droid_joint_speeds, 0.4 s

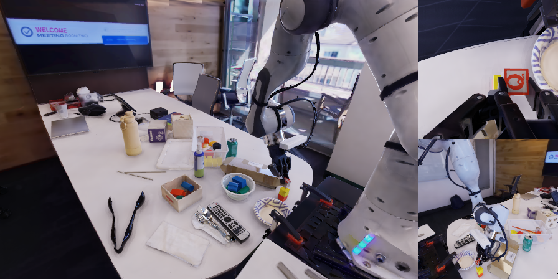R joints 3 39 -24 -132 12 139 -27, 322 -181 108, -48 5 -87, 9 100 1, 27. Camera 33 536 657, 65 -61 -46, -67 -74 2

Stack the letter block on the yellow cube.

[0.00, 0.01, 0.00, 0.02, 0.00, -0.02, 0.01, 1.00]
